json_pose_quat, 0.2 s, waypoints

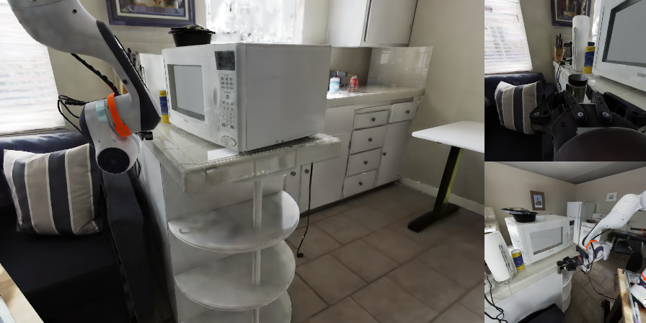R 553 239 36, 63 78 -4, 78 -63 -3, 42. Camera 58 -629 276, 73 58 -36, 62 -79 0
{"arm": {"position": [0.553, 0.239, 0.036], "rotation": [0.307, -0.655, -0.303, -0.620], "gripper": 0.042}}

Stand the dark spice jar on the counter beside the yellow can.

{"arm": {"position": [0.578, 0.269, 0.073], "rotation": [0.306, -0.658, -0.335, -0.601], "gripper": 0.002}}
